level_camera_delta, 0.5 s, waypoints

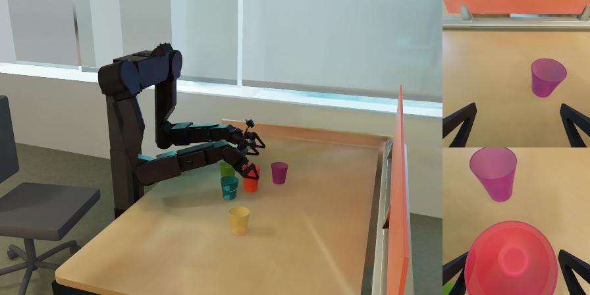R 126 756 1763, 67 70 23, 32 -1 -95, 96. L 172 720 1946, 86 38 -34, -36 -2 -93, 99. Camera 836, 0 34 94, 100 0 0

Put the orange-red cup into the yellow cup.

R500504500500500501469
